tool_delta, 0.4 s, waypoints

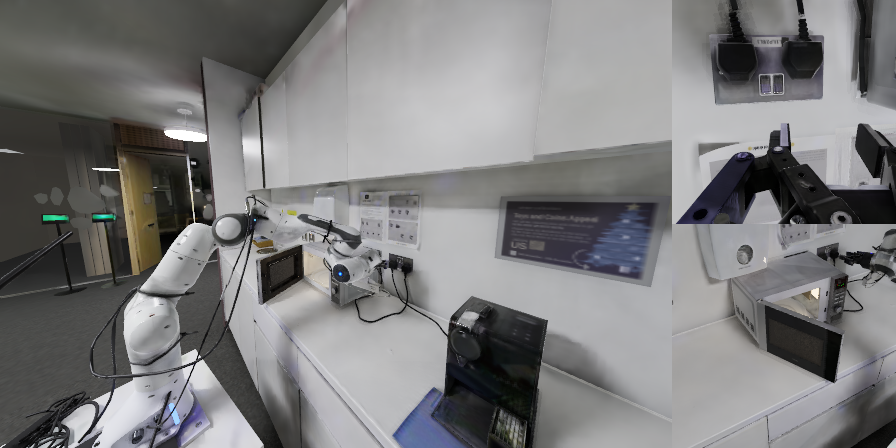R 221 312 937, 61 12 78, -79 -1 62, 53. Camera 562, 0 14 99, 100 1 0

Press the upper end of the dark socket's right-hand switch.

R490493537502489499501
